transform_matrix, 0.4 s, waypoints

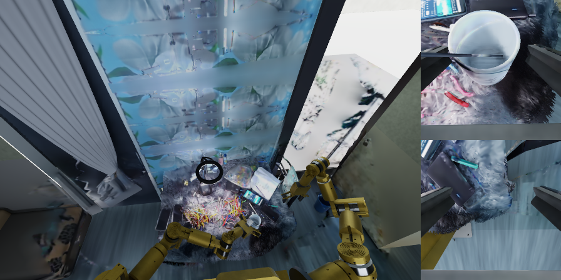R 441 -468 163, 3 0 -100, -1 -100 0, 91. L 368 -218 65, 40 -57 -71, -82 -57 0, 90. Camera -58 78 1318, 70 -4 -71, -9 -99 -3
right matrix: 1.000 -0.012 0.028 0.441 -0.012 -1.000 0.001 -0.468 0.028 -0.002 -1.000 0.163; gripper: 0.091
left matrix: 0.406 -0.820 0.403 0.368 -0.585 -0.572 -0.575 -0.218 0.702 -0.003 -0.712 0.065; gripper: 0.090

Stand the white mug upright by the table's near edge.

right matrix: 1.000 -0.013 0.028 0.443 -0.013 -1.000 0.000 -0.469 0.028 0.000 -1.000 0.164
left matrix: 0.404 -0.819 0.407 0.352 -0.584 -0.573 -0.574 -0.195 0.704 -0.006 -0.710 0.094; gripper: 0.091
